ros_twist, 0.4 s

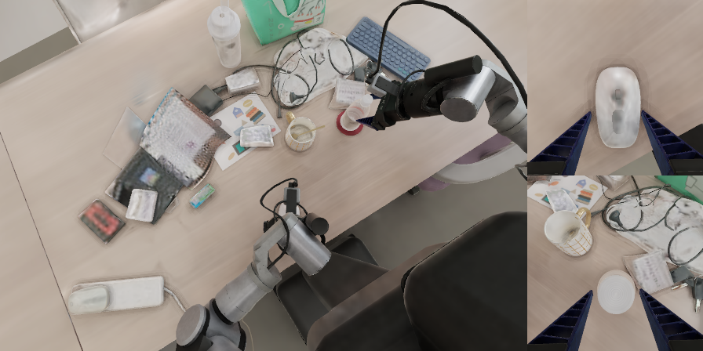R 385 -306 117, 47 33 -82, 57 -82 -1, 71. L 226 43 23, 16 -11 -98, -58 -82 0, 78. Camera 248 114 928, 15 -10 -98, -53 -85 0

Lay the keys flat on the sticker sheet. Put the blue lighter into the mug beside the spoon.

right_twist: {linear: {x: -0.079, y: -0.055, z: 0.141}, angular: {x: 0.00, y: 0.00, z: 0.00}}
right_gripper: {position: 0.072}
left_twist: {linear: {x: -0.001, y: -0.002, z: 0.122}, angular: {x: -0.01, y: 0.00, z: 0.01}}
left_gripper: {position: 0.078}
